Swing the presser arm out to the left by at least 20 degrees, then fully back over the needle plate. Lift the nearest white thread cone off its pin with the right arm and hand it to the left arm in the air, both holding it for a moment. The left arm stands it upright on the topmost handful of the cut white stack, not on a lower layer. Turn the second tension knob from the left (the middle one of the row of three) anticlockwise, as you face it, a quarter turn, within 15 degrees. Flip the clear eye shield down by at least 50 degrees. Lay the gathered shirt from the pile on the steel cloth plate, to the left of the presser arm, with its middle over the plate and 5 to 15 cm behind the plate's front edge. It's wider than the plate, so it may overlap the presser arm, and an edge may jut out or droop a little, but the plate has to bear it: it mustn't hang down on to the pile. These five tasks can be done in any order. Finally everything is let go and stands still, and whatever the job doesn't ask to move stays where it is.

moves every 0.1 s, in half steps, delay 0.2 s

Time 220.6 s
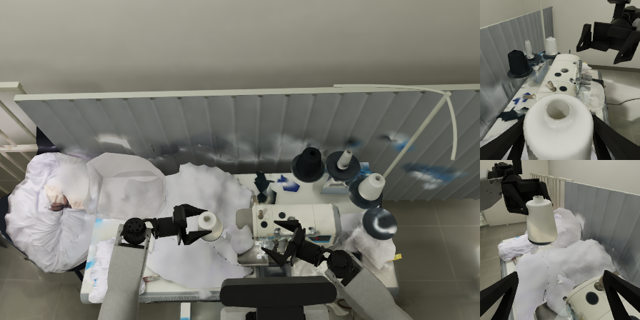C561 R520757326413517546547499588089e634775219 L472755335594524523523501403064e409785224

R545502474495512493500 L431526485498480500500
R553508469493514491500 L411538481498474500500
R540504478497510494500 L388542479498468500500
R510510481 L392550475496468500500
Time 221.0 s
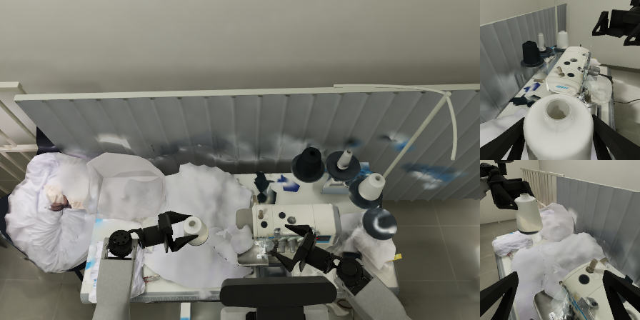C561 R526757323416520551551499586089e636772212 L463759333592524531532501405064e409784215

R497504492 L398550474496470498500
L396548475496470498500e525490430
L390546477496468498500e522488440
L390546477496468500500
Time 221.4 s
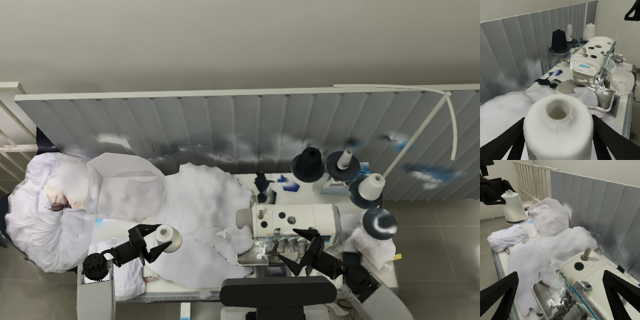C561 R532757320419523554555498583089e639767206 L437766329581524554555501417064e414782198

L390544477498468500500
L392544479498468498500
L398548480498470498500
L402548480498472498500
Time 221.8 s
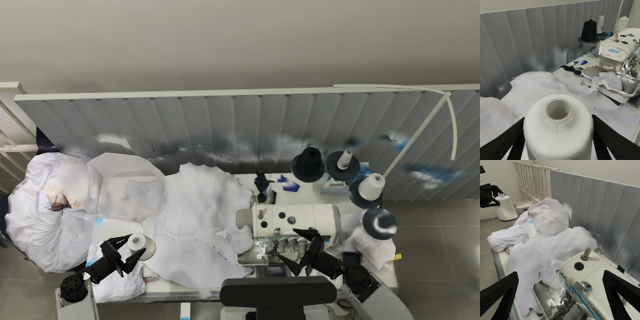C561 R532757320419523554555498583089e639767206 L414774325566525571573501431064e418781188

L415554483498478500500
L425560486498482500500
L443566490498486500500
L450568493500488500500
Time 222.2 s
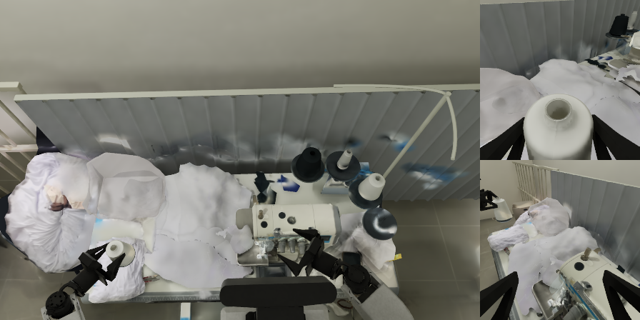C561 R532757320419523554555499583089e639767206 L397781322554524581583500444064e423781185

L468568497500494500500
L478566500
L486564503
L486564503
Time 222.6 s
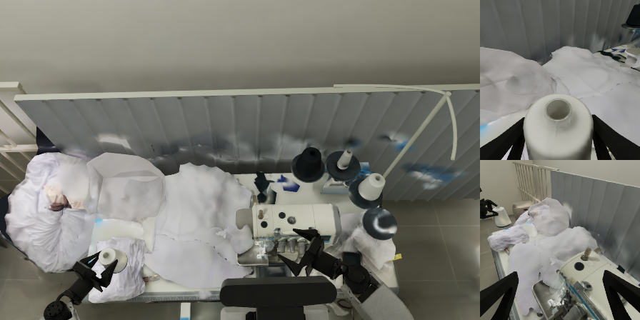C561 R532757320419523554555499583089e639767206 L386796319547524585588500452064e425783186

L486558501
L488552501e491500511
L494530501e491498505
L498510502
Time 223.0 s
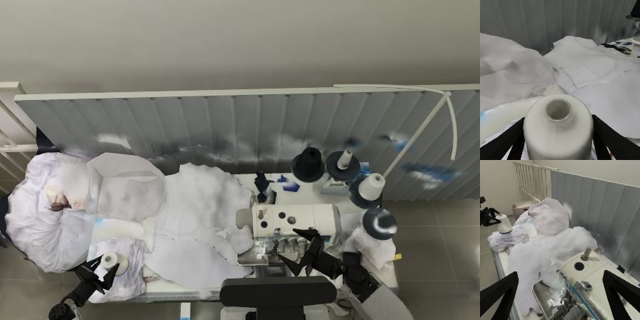C561 R532757320419523554555499583089e639767206 L383808319547524585588500452064e425784188

L498496504
L496496504
L498496502
L498496502
L498498502
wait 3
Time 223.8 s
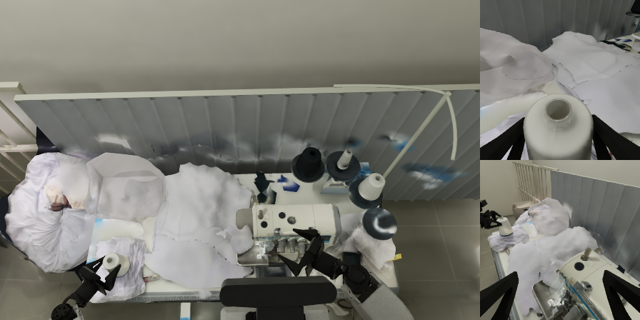C561 R532757320419523554555499583089e639767206 L383811319548524585587499451064e425784189

hold
L500506500
L500512500
L500514500
L502516500
L502518500
L504516500
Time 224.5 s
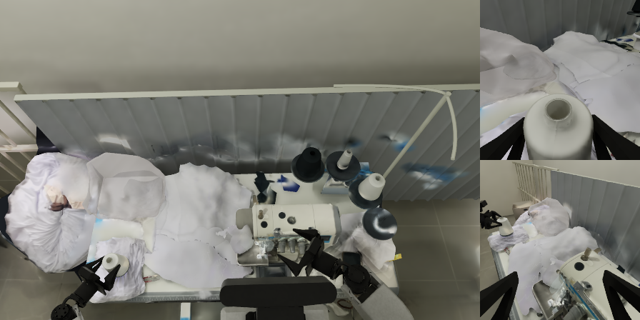C561 R532757320419523554555499583089e639767206 L383812320547524585588500452064e424784190

L504518500
L504520498
L506518499
L504522498
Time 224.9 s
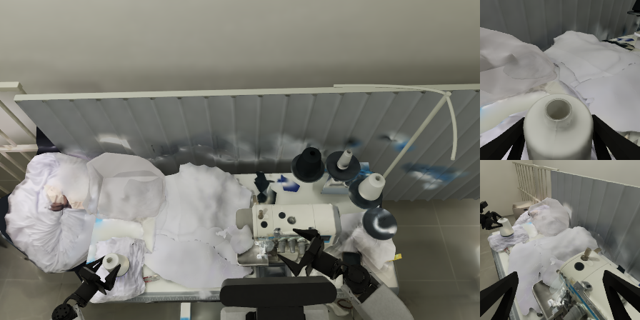C561 R532757320419523554555499583089e639767206 L383814320547523585587500451064e424784190

L500500500500500500500
L500500500
L502504498
L502510498
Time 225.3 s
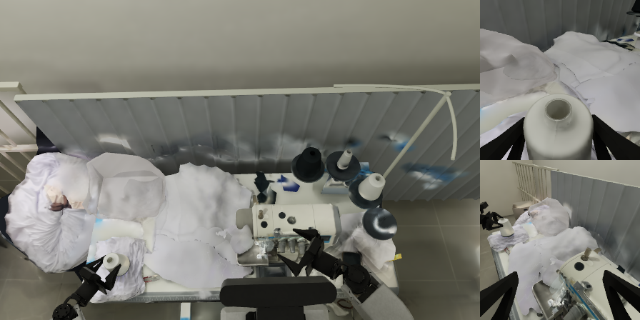C561 R532757320419523554555499583089e639767206 L383814320547522585587501451064e424785191

L502510498498500500527
L502508498498500500527
L502506498498500500518
L502504498
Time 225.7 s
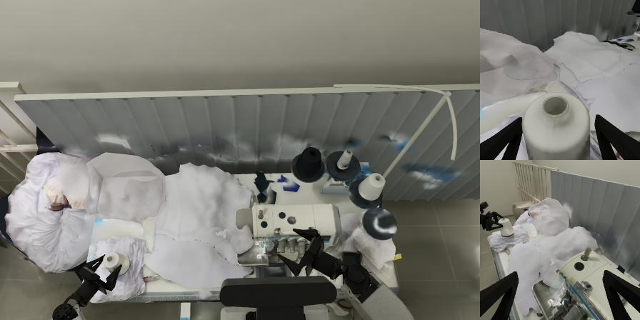C561 R532757320419523554555499583089e639767206 L382814320547522585587501451080e424785191

hold
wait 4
L490486483
L481470466
L474450457
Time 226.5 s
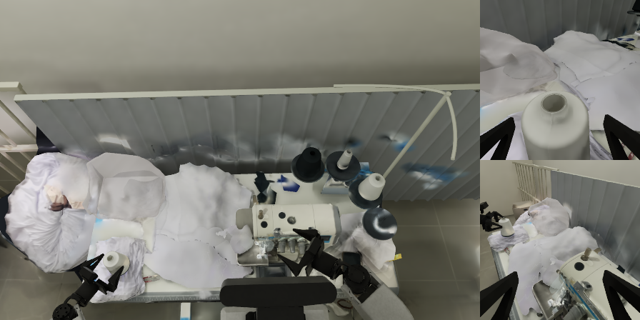C561 R532757320419523554555499583089e639767206 L382814320547523585587500451090e424784190

L475444451
L485428464
L492412477
L496410483
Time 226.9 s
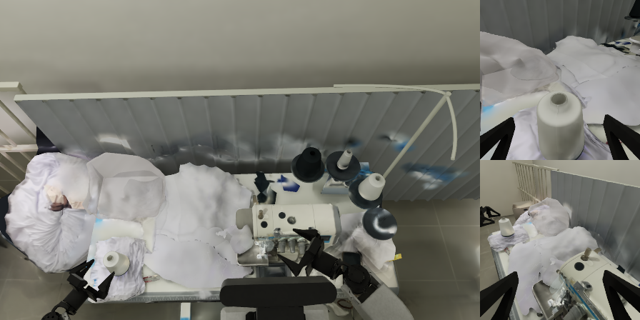C561 R532757320419523554555499583089e639767206 L378805313547523586588500452090e423781185

L495418485
L499456490
L502486496
L506500501
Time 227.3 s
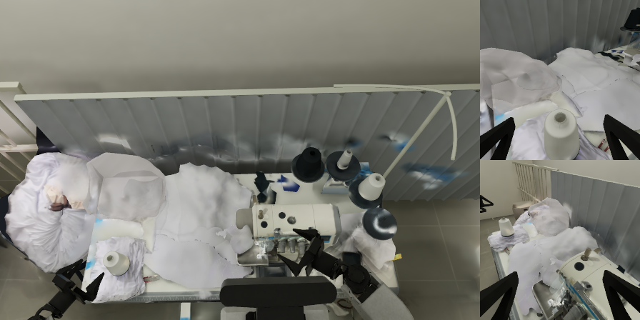C561 R532757320419523554555499583089e639767206 L376788309546522586588501452090e421778181

L502500500
hold
hold
L529498509498506504494
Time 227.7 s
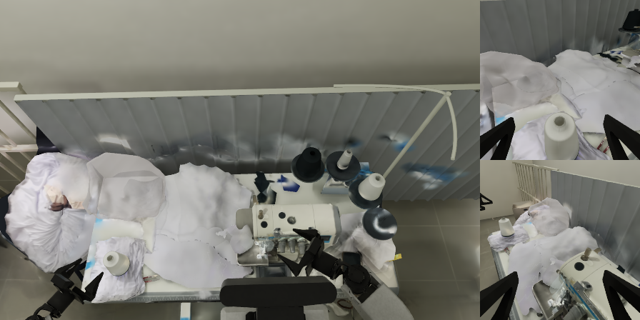C561 R532757320419523554555499583089e639767206 L376787309547522585587501451090e421778180

L558496518493514505494
L555496516493514505493
L553490517493512507489
L556492520491512509489
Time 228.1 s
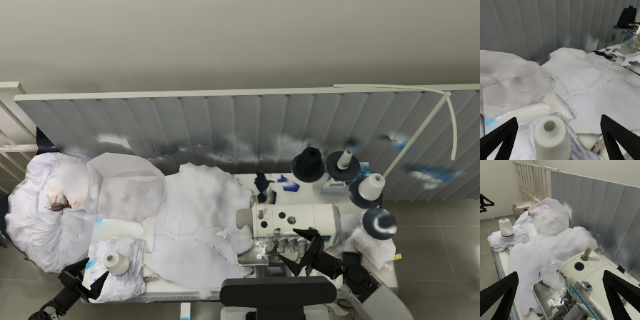C561 R532757320419523554555499583089e639767206 L383788311551525582585500447083e420777180

L568496523489516509490
L553494517493512507495
L547492517495512508489
L556494520493514509489
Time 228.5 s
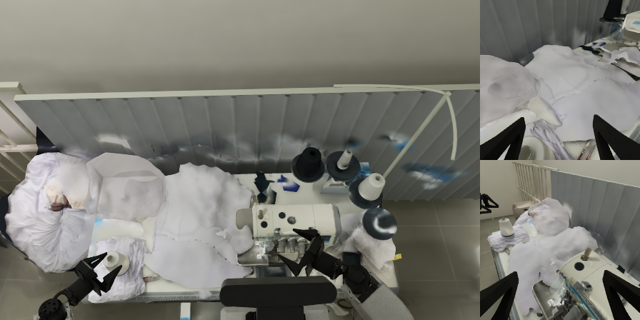C561 R532757320419523554555499583089e639767206 L393787314557531576580500440068e418776180

L570494523491516509490
L548490519495512508500
L546492519495510508489
L556498522493512507489
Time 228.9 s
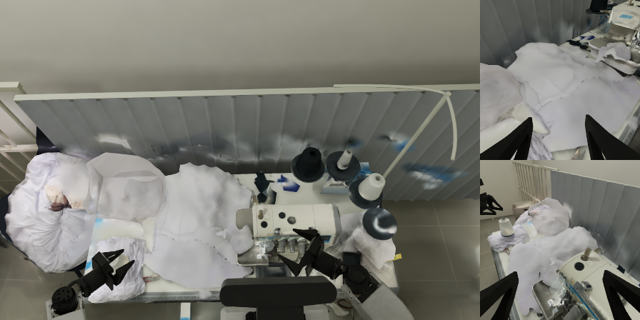C561 R532757320419523554555499583089e639767206 L407786318563539568573500432052e413775181

L572498525491516509493
L548490519497512508500
L542494518497510508494
L552500521495510508494
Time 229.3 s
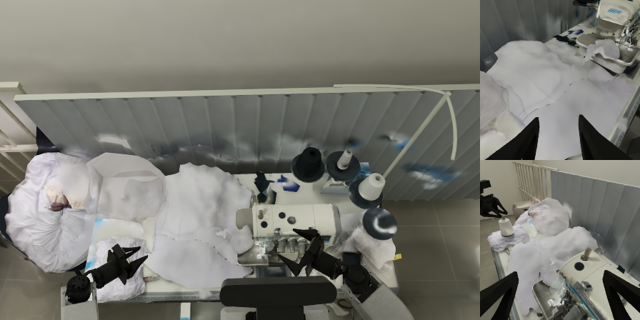C561 R532757320419523554555499583089e639767206 L418787321567545559567499426040e409774184

L572506523493514507493
L545496517499508506500
L538498520499506508491
L550508521497508508493
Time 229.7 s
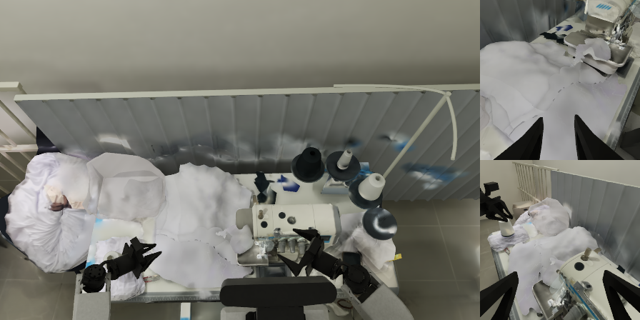C561 R532757320419523554555499583089e639767206 L429789324569550553562497422031e406774188

L570514519495514508500
L566508525499512508495
L562510526499508508495
L560512526499508508500
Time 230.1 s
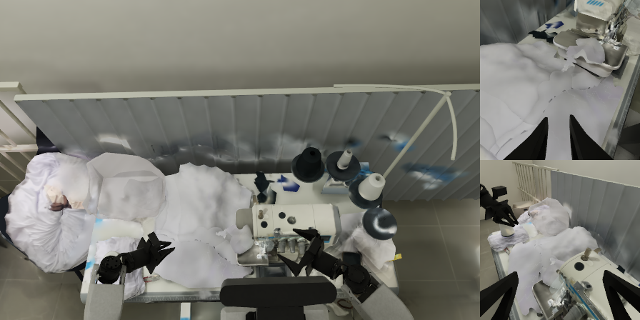C561 R532757320419523554555499583089e639767206 L441791327570554546556498417021e404775194

L564514523499510506500
L562514524499510508500
L558514526499508508500
L558514526499508508494
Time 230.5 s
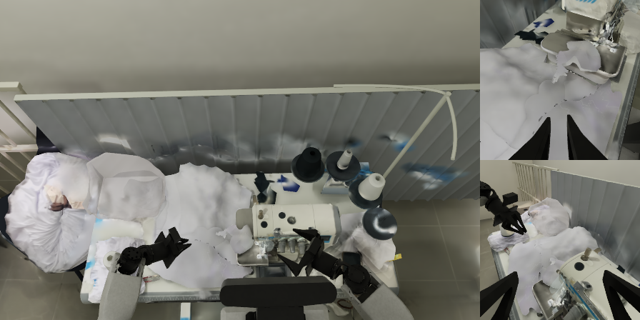C561 R532757320419523554555499583089e639767206 L455795331571558540550498414017e403777202

L560514526499508506494
L558514526499508506500
L560514526501508506500
L556514526501506506500
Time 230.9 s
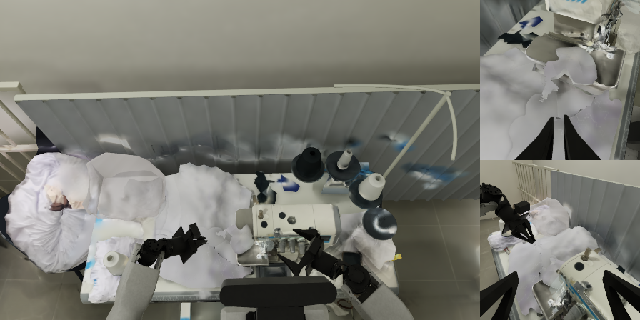C561 R532757320419523554555499583089e639767206 L467798334571561534545498411011e404780210

L552512523499506506500e507510547
L536506520e504506539
L526504519502504504495
L518504518502502504495
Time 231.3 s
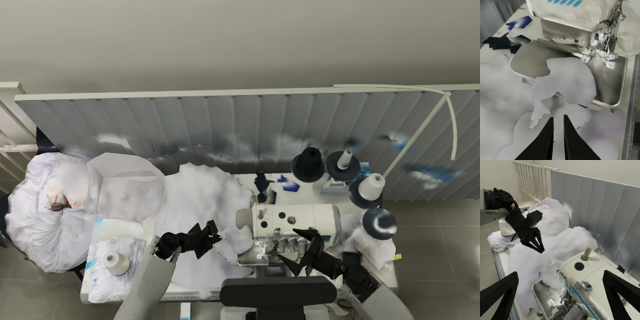C561 R532757320419523554555499583089e639767206 L480802337571564529539498408011e406783220

L521508512500502504495
L519504510
L515502510502502502500
L513502509
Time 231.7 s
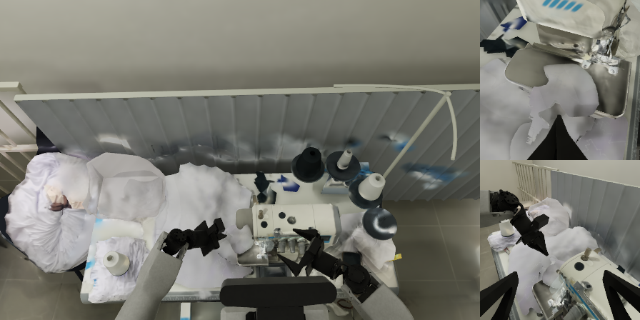C561 R532757320419523554555499583089e639767206 L484804339570566527537499407000e407783224

L511504509500502502504
L511504509
L511502507
L508500505
